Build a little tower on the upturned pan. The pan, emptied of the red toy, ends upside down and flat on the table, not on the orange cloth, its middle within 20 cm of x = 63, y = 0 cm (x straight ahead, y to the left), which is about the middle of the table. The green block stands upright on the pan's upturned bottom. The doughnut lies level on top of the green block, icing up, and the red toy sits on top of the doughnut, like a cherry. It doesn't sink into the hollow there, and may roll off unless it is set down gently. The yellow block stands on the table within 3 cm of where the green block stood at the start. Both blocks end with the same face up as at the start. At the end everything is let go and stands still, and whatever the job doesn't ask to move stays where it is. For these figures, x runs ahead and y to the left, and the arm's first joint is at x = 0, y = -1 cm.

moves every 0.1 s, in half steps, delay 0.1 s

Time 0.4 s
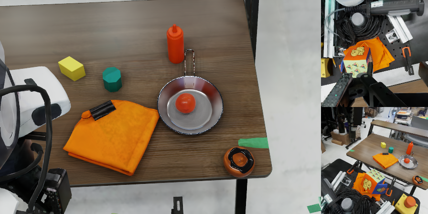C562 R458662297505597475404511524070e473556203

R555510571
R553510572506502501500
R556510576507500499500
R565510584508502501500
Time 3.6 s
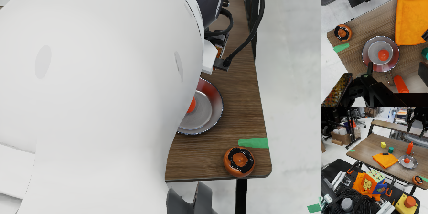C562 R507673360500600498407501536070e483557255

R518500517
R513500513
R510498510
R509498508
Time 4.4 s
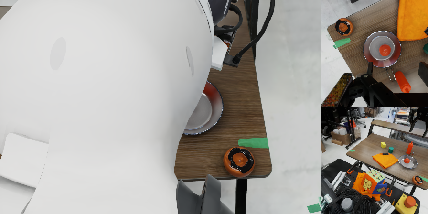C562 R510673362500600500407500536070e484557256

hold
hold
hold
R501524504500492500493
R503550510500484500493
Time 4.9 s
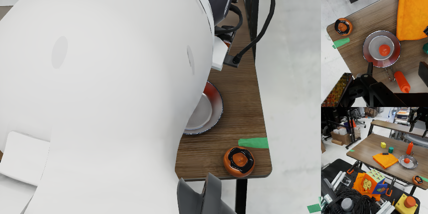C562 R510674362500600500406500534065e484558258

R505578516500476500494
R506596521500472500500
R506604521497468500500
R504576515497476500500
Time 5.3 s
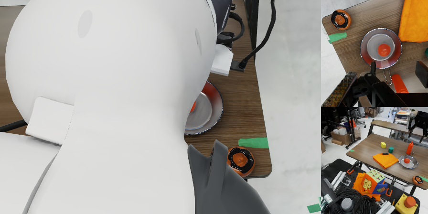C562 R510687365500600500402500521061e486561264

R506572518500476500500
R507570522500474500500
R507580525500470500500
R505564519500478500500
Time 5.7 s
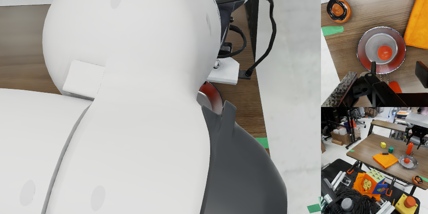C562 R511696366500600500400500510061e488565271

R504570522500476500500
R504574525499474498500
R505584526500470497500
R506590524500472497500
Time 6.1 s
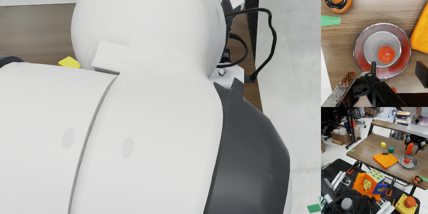C562 R512709369499600500400499496061e491572279

R506588521500474497500
R506578518499480498500
R505558516499484498500
R504544512500488497500
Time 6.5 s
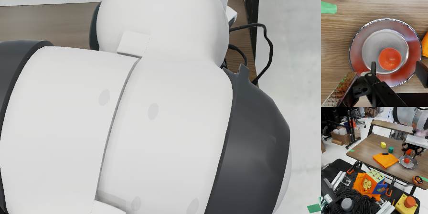C562 R513720371499600500401499488061e493577285

R502534509500492497500
R499528506500494497500
R498524504
R500522503
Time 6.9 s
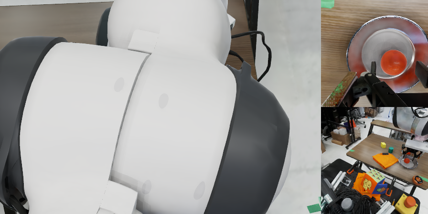C562 R513725372499600500401499486061e494581288

R500520503
R500520503
R500520503
R500516503
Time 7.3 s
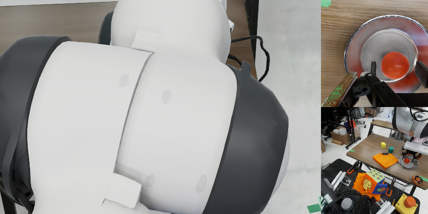C562 R513728372499600500401499486061e494582289

R501510502
hold
hold
hold
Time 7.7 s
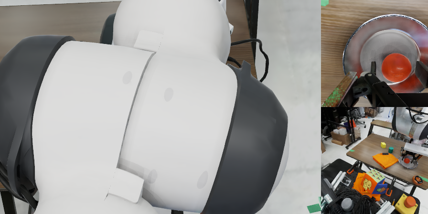C562 R513729372499600500401499486061e495584290

hold
hold
hold
R497498500500502500460
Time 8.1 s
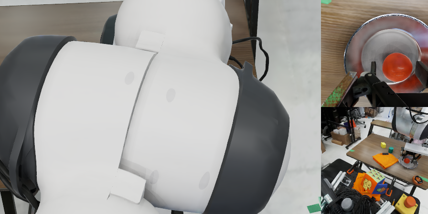C562 R513729372500600500401500483060e495584290

R497498500500502500460
R497498500500502500460
R499500498500502500460
R499500498500502500460
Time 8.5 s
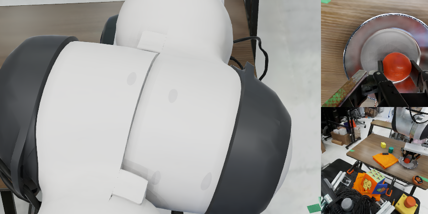C562 R513729372500600500401500484043e495584290

R500500497500502500460
R500500497500500500460
R500500497
R500500497
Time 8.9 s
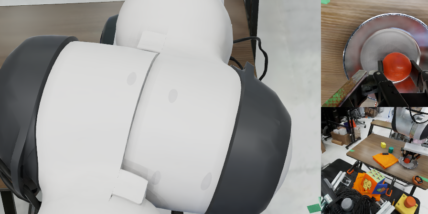C562 R513729372500600500401500485043e495583289

R499500498
R499500498
R499480498
R499460498
R509430511500502500490
R517402522
R529420541497506500490
R538446556496508501490
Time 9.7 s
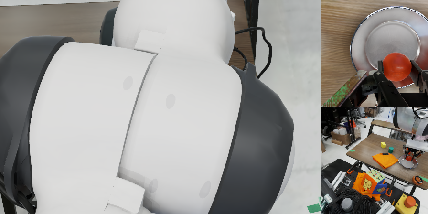C562 R516719377501600502401501486043e495582288

R541478567494510502490
R545504574494512502490
R548520582494512502490
R549528586494512502490
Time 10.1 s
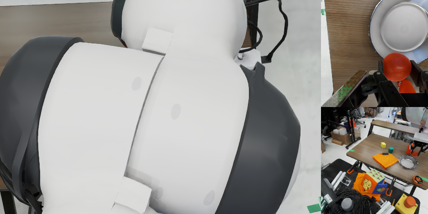C562 R522717386501600502401502490043e497585290

R550528590494512502490
R549526593495512504490
R547524593495512504490
R541526589495512504490
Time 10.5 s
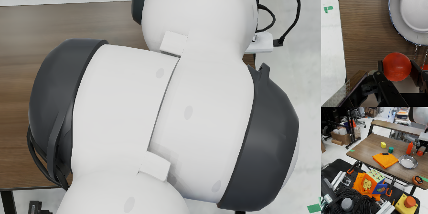C562 R530719397502600502400502495043e500596296

R535528581495512504490
R526528573496510505490
R519526564496508505490
R509520548496506505490
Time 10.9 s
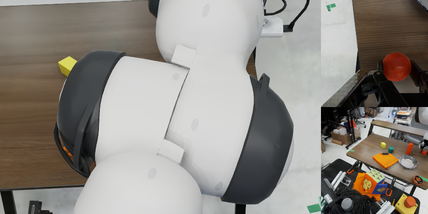C562 R537723407502600501400502501043e502609301

R500522533496504505490
R492524522496502505490
R488524514496500505490
R487522510496500505490
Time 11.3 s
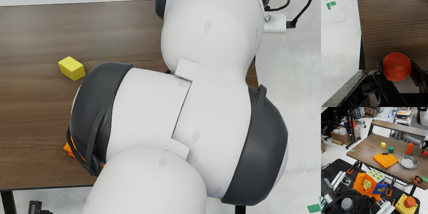C562 R539727410502600501400502502043e503616303

R485520507496500505490
R484518505496500505490
R484518505496500505490
R484512505496500505490
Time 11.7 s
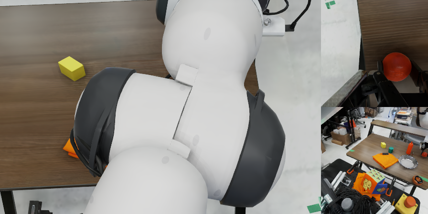C562 R539730410502600501400502502043e503619304

R484508505496500505490
R482504503496500505490
R483502501496500505490
R482502499496500505490
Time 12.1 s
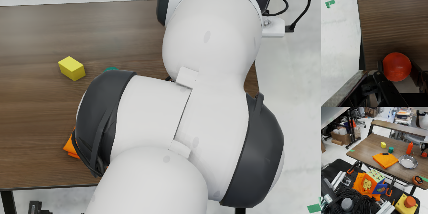C562 R539730411502600501400502502043e503620304

R482502499496500505490
R484502499
R488502501
R493502501
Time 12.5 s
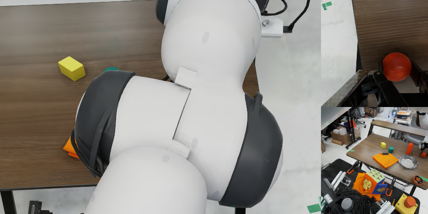C562 R537730411500600500400500503043e503621304

R497502500
hold
hold
hold
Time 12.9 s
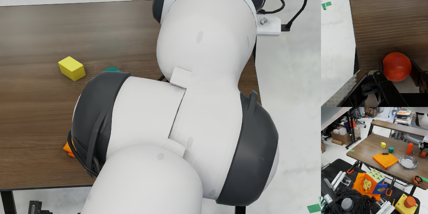C562 R537730411500600500400500502043e502621304

hold
hold
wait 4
R502502499500500500520
R502502499500500500520
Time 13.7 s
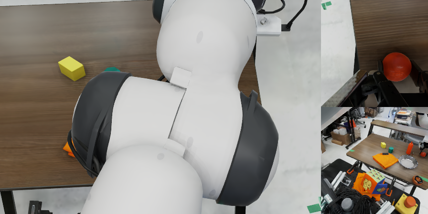C562 R537730411500600500400500502043e502621304

R502502499500500500520
R500500500500500500513
R498494504
R499490506
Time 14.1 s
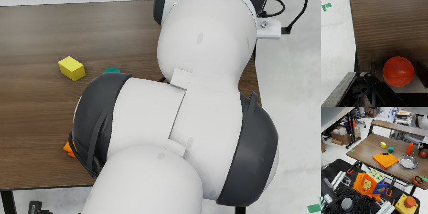C562 R537732410500600499400500502063e502622304

R499488506
R499490506
R498492504
R498494501
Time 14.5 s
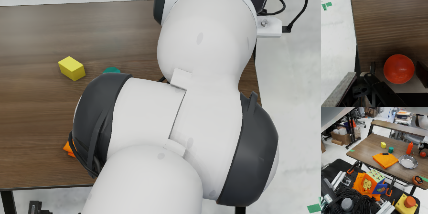C562 R537731411500600500400500502063e502622304

R497496500
R496498498
R496478498
R498458497
R493424491
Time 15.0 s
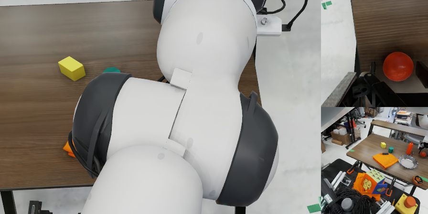C562 R537729412500600501400500502063e502620304

R485398481500500500500
R461386457504500502500
R440384432507500502500
R423390413511500501500
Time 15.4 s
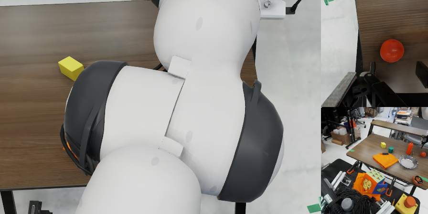C562 R535714413500600504400500501063e501608301

R413396400513500500500
R403414381513502500500
R422456389507504502500
R421468384508504501500
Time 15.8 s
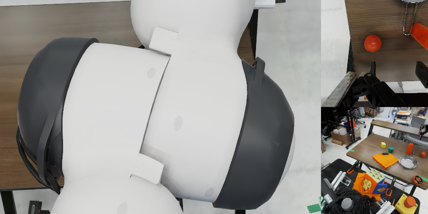C562 R522697403500599512400500498063e496586291

R442512411508504501500
R456544433510506500500
R468566452507506499500
R481556469506506501500
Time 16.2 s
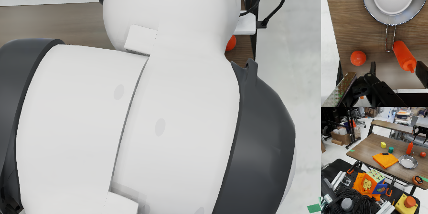C562 R516701395500599515400500498063e494578285

R491550485506506501500
R496544498506506501500
R499544506506506501500
R501544507504506499500
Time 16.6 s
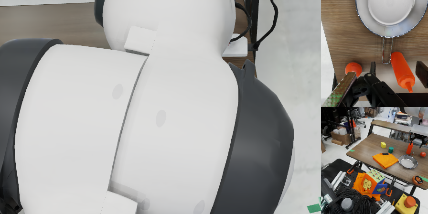C562 R515707392500599515400500498063e494579286

R500542510504506499500
R500536510504506499500
R501532512504506499500
R501530512504506499500
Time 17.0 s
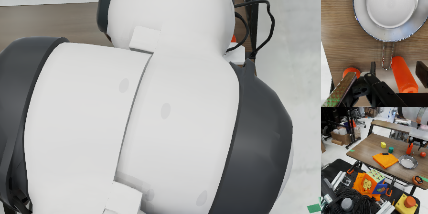C562 R515712391499599515400500498063e494581288

R501528512504506499500
R503526513504506499500
R503522513504506499500
R503516513504506499500
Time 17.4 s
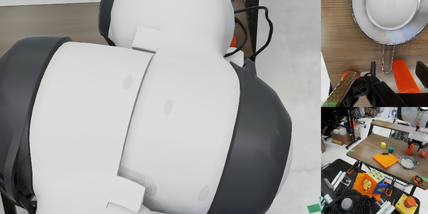C562 R515715391499599516400500498063e495582288

R503512513504506499500
R503508513504506499500
R503508513503506500500
R503508513503506500500
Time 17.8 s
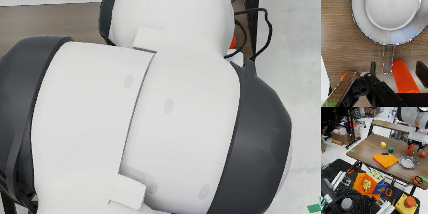C562 R515715391500599516400500499063e495582289

R504508512
R503506510
R502504509
R502502506
